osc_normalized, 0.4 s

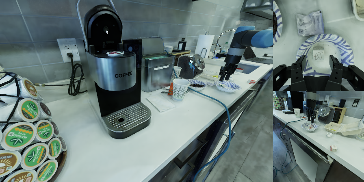R 593 -265 77, 0 0 -100, -18 -98 0, 50. Camera 364 613 353, 72 -50 -48, -57 -82 0

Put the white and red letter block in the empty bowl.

[-0.010, -0.178, 0.002, -0.002, -0.002, -0.100, -0.19]
